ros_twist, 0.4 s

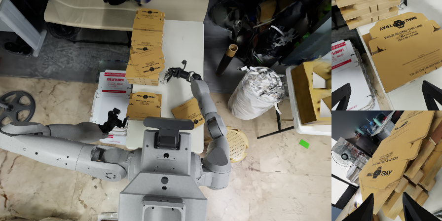R 730 9 180, 37 92 -14, 58 -34 -74, 37. L 335 322 206, 72 -33 -61, -41 -91 1, 90. Camera -5 6 1470, 30 1 -95, 8 -100 1

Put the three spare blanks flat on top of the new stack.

right_twist: {linear: {x: 0.008, y: -0.003, z: 0.003}, angular: {x: 0.03, y: 0.04, z: -0.09}}
right_gripper: {position: 0.036}
left_twist: {linear: {x: 0.001, y: 0.002, z: 0.006}, angular: {x: -0.01, y: -0.01, z: 0.00}}
left_gripper: {position: 0.090}
